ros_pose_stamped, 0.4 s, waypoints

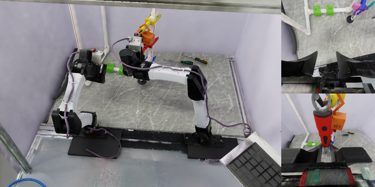R 293 75 342, 100 -9 -4, -9 -100 -2, 28. L 201 277 232, 70 -16 -69, -23 -97 -1, 69. Camera -740 -45 1165, 67 7 -74, 9 -100 -1
right_pose: {position: {x: 0.2928, y: 0.0753, z: 0.3420}, orientation: {x: 0.719, y: -0.039, z: 0.693, w: 0.026}}
right_gripper: {position: 0.0280}
left_pose: {position: {x: 0.2010, y: 0.2771, z: 0.2318}, orientation: {x: 0.913, y: -0.107, z: 0.391, w: 0.043}}
left_gripper: {position: 0.0694}

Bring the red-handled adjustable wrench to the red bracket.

right_pose: {position: {x: 0.3045, y: 0.0713, z: 0.3361}, orientation: {x: 0.718, y: -0.057, z: 0.692, w: 0.049}}
right_gripper: {position: 0.0000}
left_pose: {position: {x: 0.2009, y: 0.2772, z: 0.2319}, orientation: {x: 0.914, y: -0.107, z: 0.390, w: 0.043}}
